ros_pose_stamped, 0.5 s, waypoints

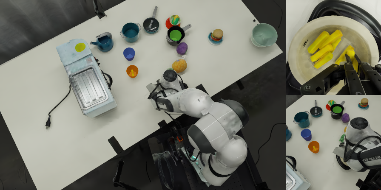R 455 114 37, 1 0 -100, 95 31 1, 11. Camera 182 340 1389, 21 -7 -98, -30 -96 0
pose: {position: {x: 0.4548, y: 0.1143, z: 0.0365}, orientation: {x: 0.589, y: 0.808, z: 0.003, w: 0.002}}
gripper: {position: 0.0107}

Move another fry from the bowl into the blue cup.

pose: {position: {x: 0.4836, y: 0.1278, z: 0.0947}, orientation: {x: 0.589, y: 0.808, z: 0.007, w: -0.010}}
gripper: {position: 0.0000}
